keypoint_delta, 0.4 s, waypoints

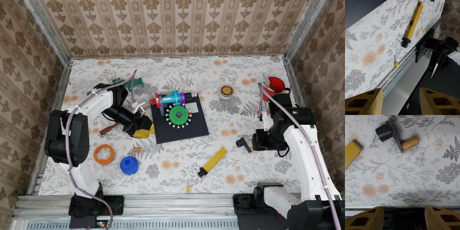R 302 799 328, -1 100 9, 100 1 2, 39. L -108 828 398, 77 54 -34, 57 -82 0, 34. Camera 965, -2 87 50, 100 2 0

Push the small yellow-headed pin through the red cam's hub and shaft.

R500500500505500500496500500 L552512460449559469427523458
